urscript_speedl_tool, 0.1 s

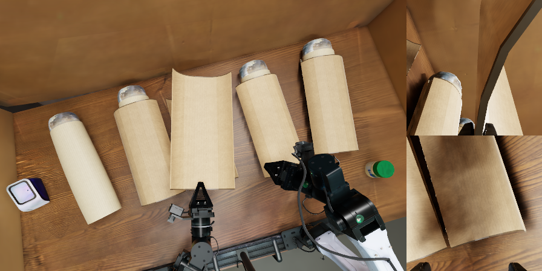R 202 745 25, -55 76 35, 79 61 -10, 41. L -11 798 -31, -3 5 100, 14 -99 5, 3. Camera 1034, 0 99 16, 100 0 0

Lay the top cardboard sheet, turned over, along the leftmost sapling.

speedl(in_tool([0.106, 0.107, -0.009, -0.17, 0.19, -0.05]), a=5) # right
rq_move(137) # right
speedl(in_tool([0.143, -0.023, -0.044, 0.11, 0.16, 0.42]), a=5) # left
rq_move(255) # left
